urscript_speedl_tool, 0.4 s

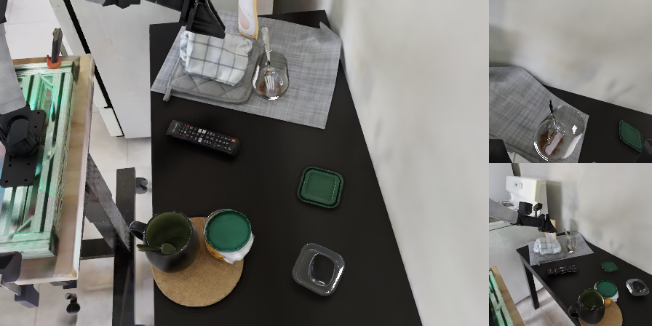R -54 700 750, 95 31 -10, 4 -42 -91, 41. Camera 880, 0 86 51, 100 0 0

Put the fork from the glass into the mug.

speedl(in_tool([0.014, -0.033, 0.006, -0.02, -0.01, -0.02]), a=5)
rq_move(117)
